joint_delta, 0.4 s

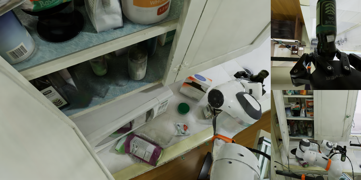R joints 55 70 -78 -150 9 153 89, 249 -408 262, -49 -77 -41, 85 -52 -5, 64. Camera 538 224 1006, 22 -38 -90, -87 -49 0

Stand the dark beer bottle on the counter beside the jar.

R367530548525512555539460
